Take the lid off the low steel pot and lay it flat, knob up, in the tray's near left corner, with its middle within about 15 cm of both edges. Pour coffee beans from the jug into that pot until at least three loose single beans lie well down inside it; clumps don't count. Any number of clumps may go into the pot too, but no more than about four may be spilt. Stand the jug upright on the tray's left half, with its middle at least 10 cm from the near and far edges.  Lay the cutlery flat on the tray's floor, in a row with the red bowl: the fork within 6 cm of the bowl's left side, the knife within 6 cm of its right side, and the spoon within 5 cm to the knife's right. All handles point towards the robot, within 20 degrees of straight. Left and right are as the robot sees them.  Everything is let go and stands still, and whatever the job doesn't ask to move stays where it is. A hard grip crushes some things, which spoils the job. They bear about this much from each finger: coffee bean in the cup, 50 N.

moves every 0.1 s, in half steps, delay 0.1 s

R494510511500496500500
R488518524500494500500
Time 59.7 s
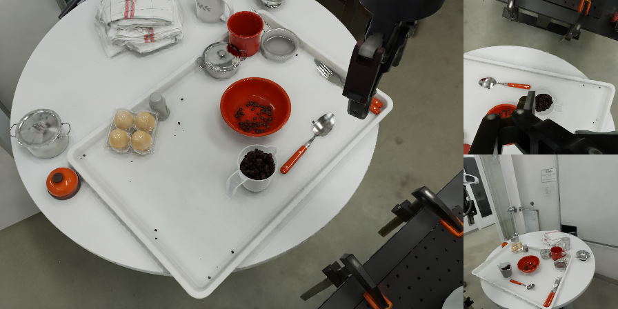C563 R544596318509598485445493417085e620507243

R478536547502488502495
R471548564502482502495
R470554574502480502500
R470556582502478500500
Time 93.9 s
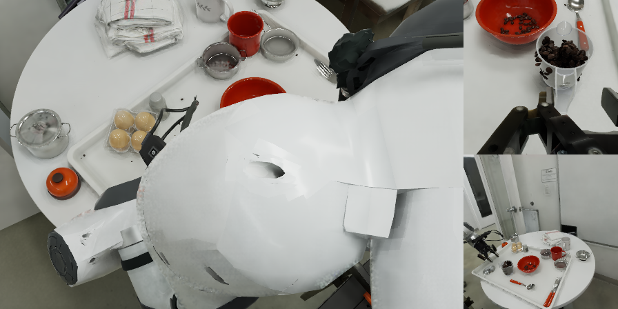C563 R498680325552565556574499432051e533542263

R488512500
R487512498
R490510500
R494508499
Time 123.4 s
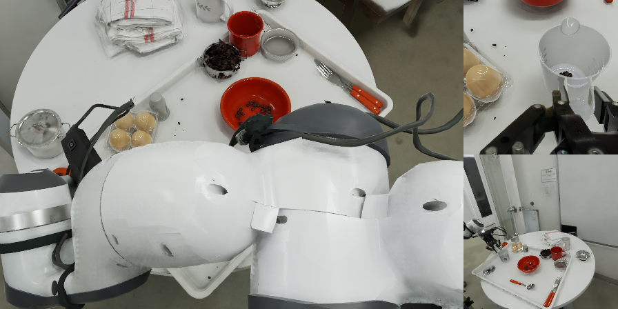C563 R463687329561565545558503418025e522583274

R506510497
R505510495
R507510495
R505510495
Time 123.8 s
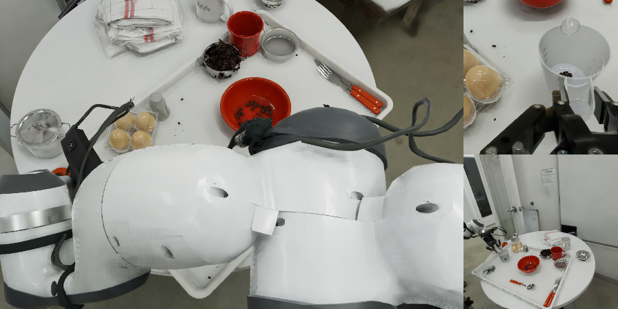C563 R464687329562564545557503418025e522584274

R503508495
R501506496
hold
hold
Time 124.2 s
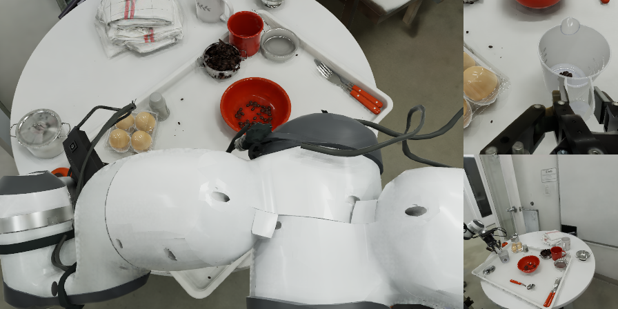C563 R464688329564563544556502417025e522587275

hold
hold
hold
hold
R502502498498498500520
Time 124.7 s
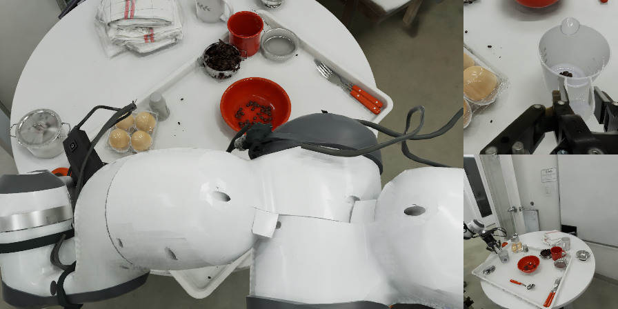C563 R464688329564564544555502417025e522587275

R502502498498498500520
R502502498498498500520
R500500502500498500512
hold
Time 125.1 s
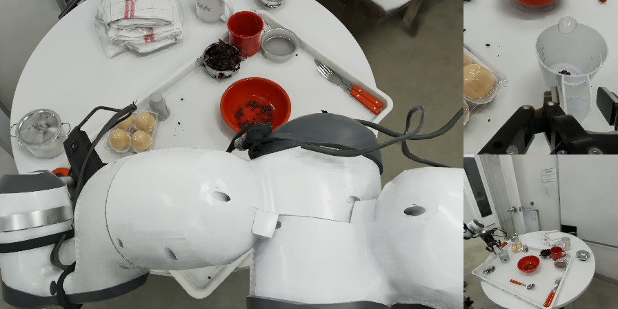C563 R464689328564564543555501417043e522587275

hold
R500496502
R500496502
R500494502
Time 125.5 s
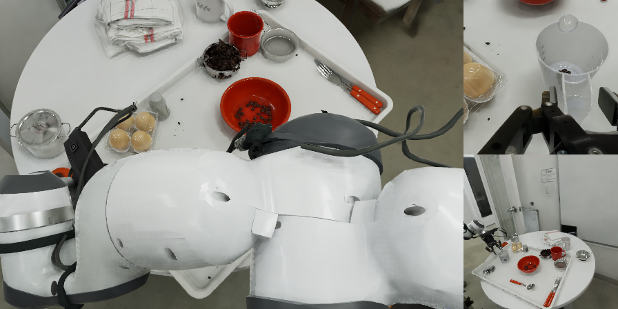C563 R464689328563564543556501417045e522587275

R500492502
R500492502
R500492502
R498478500
R496464499
R509434503499506504500
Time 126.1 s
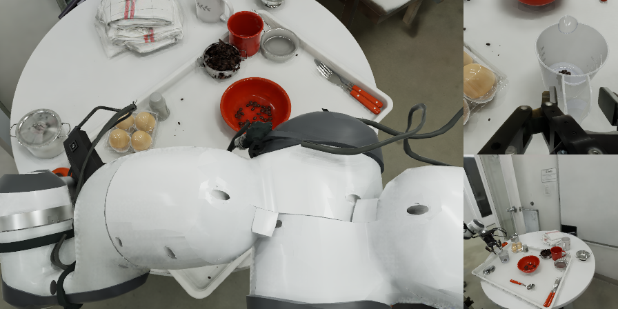C563 R464688328563564543556501417045e522585275

R521408506497512507500
R550414518494520511500
R574430526492528514500
R590456525491532516500
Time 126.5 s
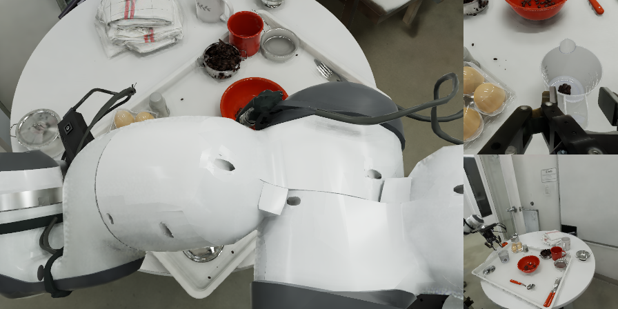C563 R464679330563566542554502416045e523576275

R599480523489534518500
R603494521489534518500
R603500519491536520500
R576498507493528516500
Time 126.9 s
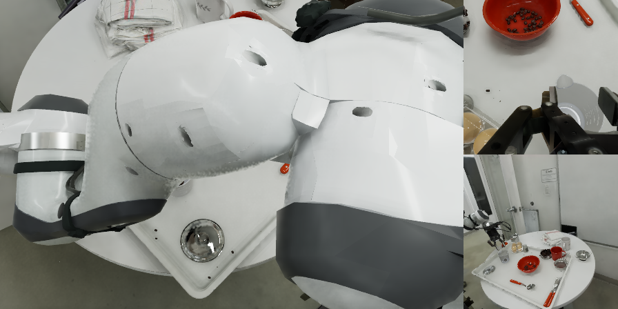C563 R478674338563572529540502409045e529559282

R574498507495528515500
R573496510495530517500
R580498516495534519500
R563498513497528517500
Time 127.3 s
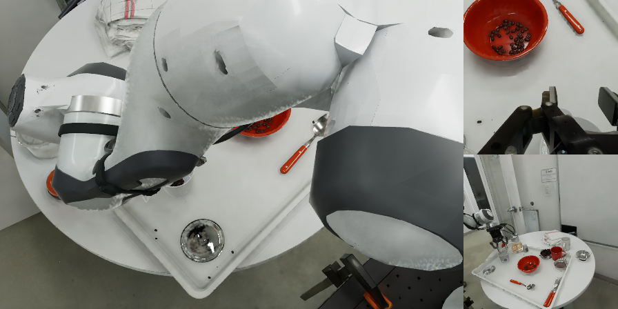C563 R489674341561577519529501404045e535549287

R566496519497528517500
R569496520497530519500
R576496525498532521500
R560494520499528516500
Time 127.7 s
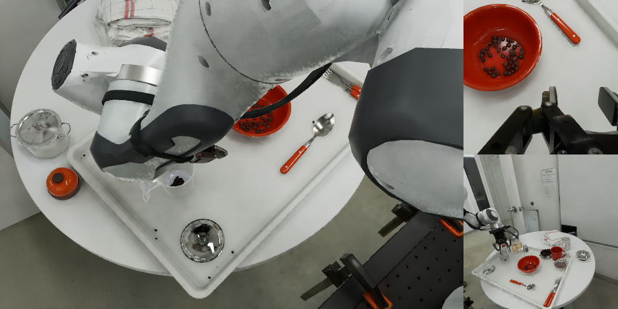C563 R500674346557582511518501402045e541542291

R563494522499528516500
R563494523499530518500
R570496528500534520500
R555494523501528516500
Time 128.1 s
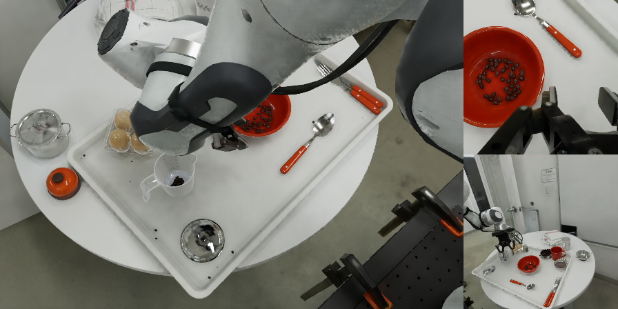C563 R511674350551586504506501400045e547536294

R559494526501528516500
R559494526501530518500
R568494531501532520500
R553494527503526516500
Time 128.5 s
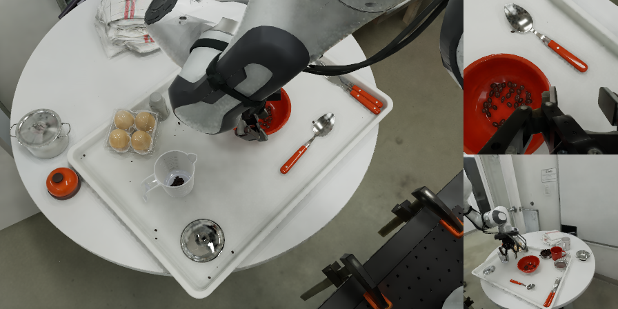C563 R521675355545589498493501400045e554532297

R556492531503526516505
R558492532503528518505
R565494537503530520500
R552492531503524516500
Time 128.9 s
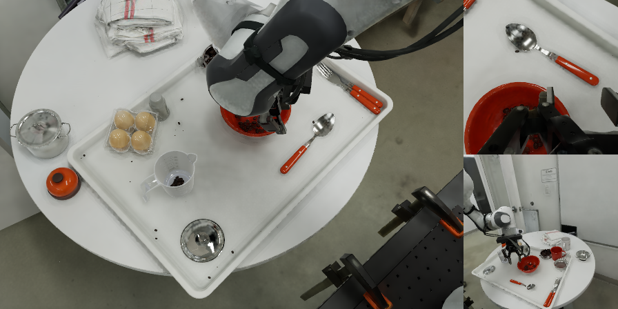C563 R532675359538592494481502402050e560528299

R557492535503524518500
R557492537503526518500
R566492541503528520500
R553492535503522516500
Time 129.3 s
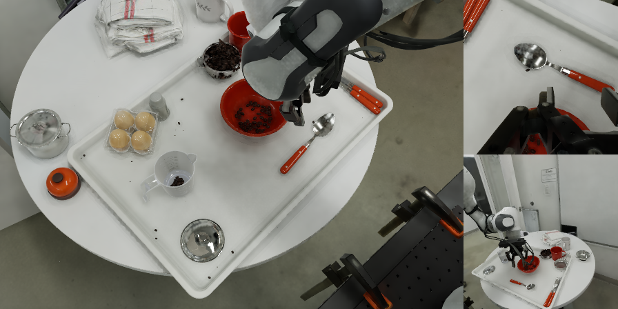C563 R542675364530595492469502405050e566526301

R558492539505522515500
R558492541505524517500
R567494545507528519500
R554492539505522515500
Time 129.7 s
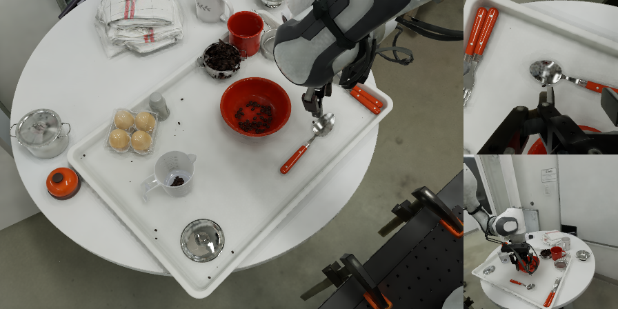C563 R551675368523597491459501409050e570524303

R558494541507522515500
R561496544507524515500
R567498549509528517500
R552498542506522513500
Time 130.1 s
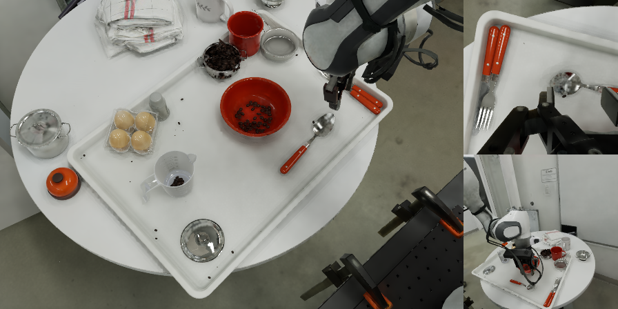C563 R562675373514599492447501415050e576523305

R556508543508520513500
R557516545509522515500
R557524545509522515500
R559544547508522513500
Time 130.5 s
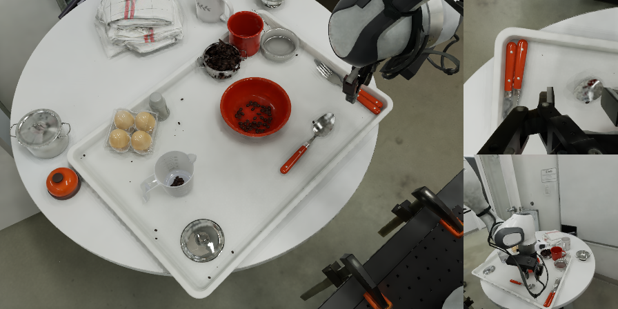C563 R572676378508600495438501422050e581523308

R555564547508522513500
R536562540506516509500
R523572537505512507500
R512574536505508505500
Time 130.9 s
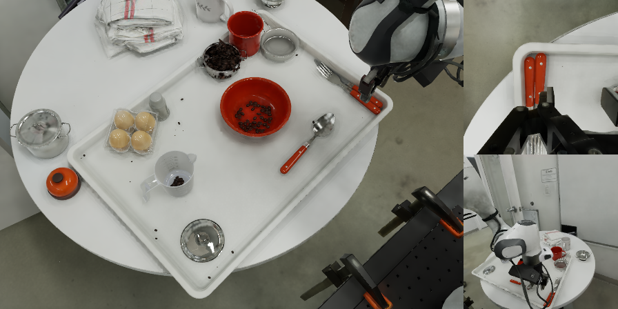C563 R581682380503600498430500428050e585526313

R502560536503506506500
R500560536503504504500
R498556537
R496546535
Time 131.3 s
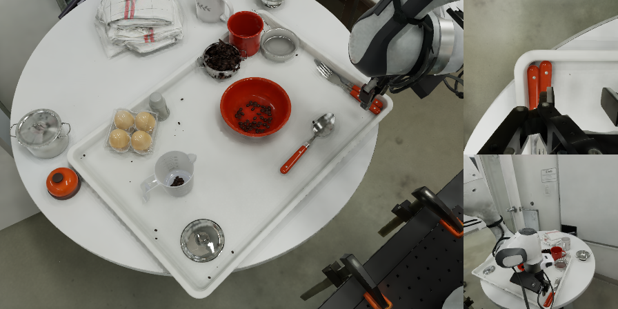C563 R583689381502600500428501430050e586530318

R496546533
R496546533
R496540533
R495538531
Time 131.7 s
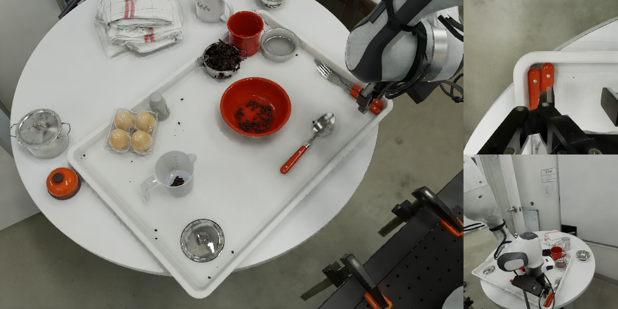C563 R583693381502600500428501430050e585534321

R495538531
R495534529
R495534529
R495536529
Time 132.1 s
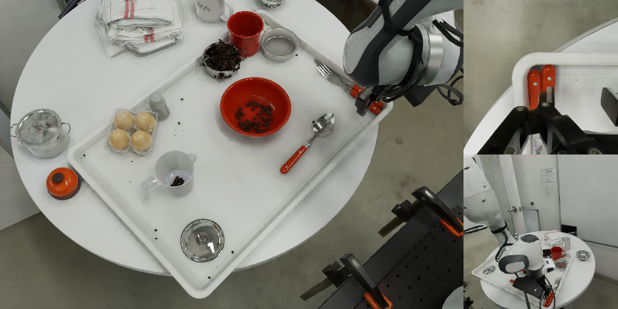C563 R583696382502600500428501430050e585536323

R495532529
R495528529
R495526529
R495522529
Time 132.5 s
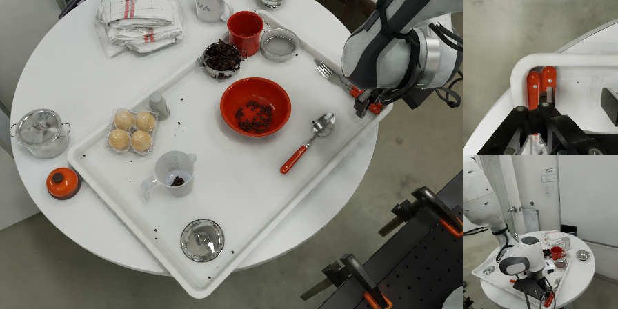C563 R583698382502600500428501430050e585538324

R496520525
R496514523
R496510521
R496508521
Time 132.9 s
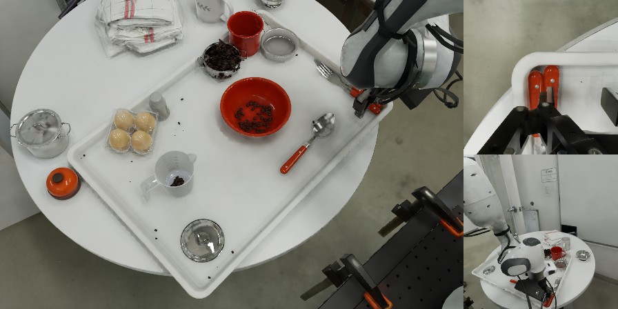C563 R583700383501600500428501430050e585539325

R495508519
R497508517
R500508510
R499506506
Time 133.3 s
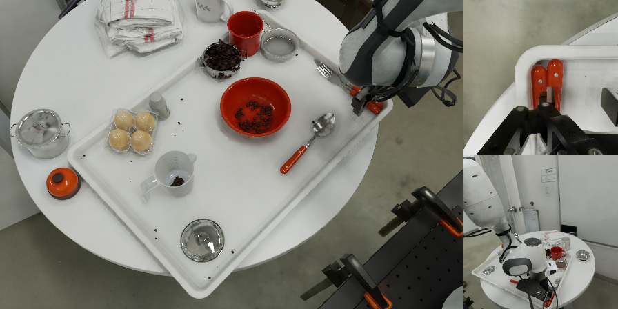C563 R583700385501600501428501431050e585540326

R500502500
hold
R499496496
R499496496
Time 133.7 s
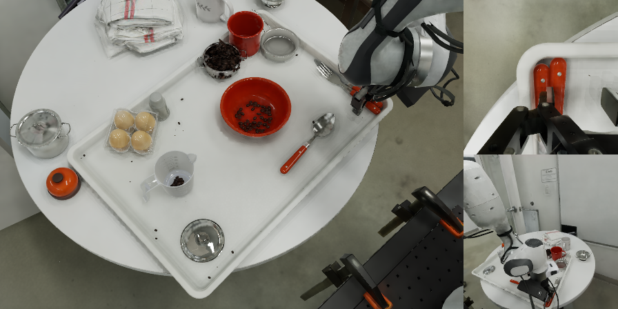C563 R583701386500600500428501431050e585541326

R500496498
R500496498
R500496498
R500496498
R500496498
R500496498
R500496498
R500496498
R500496498
R500496498
R500496498
R500496498
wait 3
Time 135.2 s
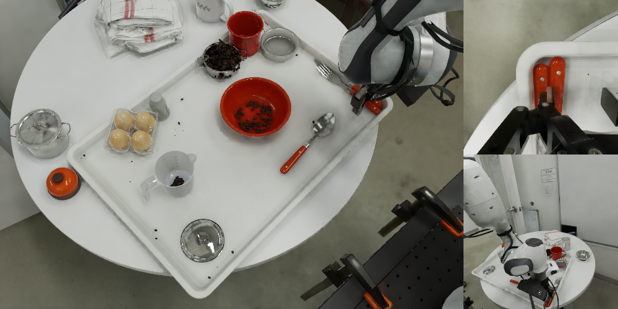C563 R583701386500600500428500431050e585541326

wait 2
R502506502
R503510506500502500500
R503510508
R502516510
R502520514
R502522514
R502526514
R502528514
R500530514
R501532516
R501532516
R501532516
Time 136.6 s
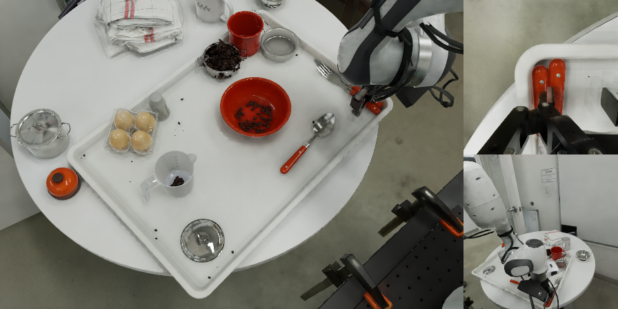C563 R583702385500600500428500431050e585542327

R501532516
R501532516
R500534514
R500536514
